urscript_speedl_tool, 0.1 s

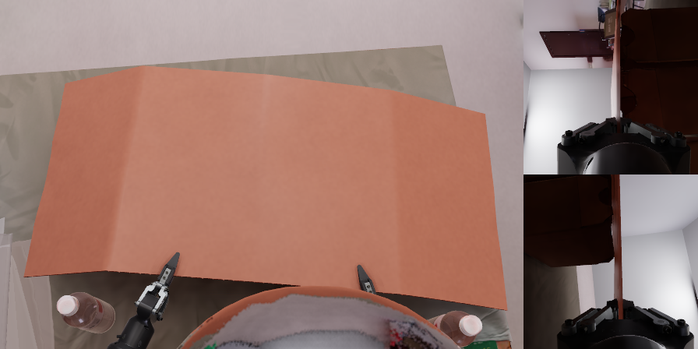R 180 1003 186, -28 -1 96, 11 -99 3, 6. L -154 974 204, 40 6 92, -6 100 -4, 5. Camera 1186, 0 94 35, 100 0 0

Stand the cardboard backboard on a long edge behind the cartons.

speedl(in_tool([0.014, 0.114, 0.008, 0.00, 0.00, 0.00]), a=5) # right
rq_move(255) # right
speedl(in_tool([-0.006, -0.114, -0.006, 0.00, 0.00, 0.00]), a=5) # left
rq_move(255) # left
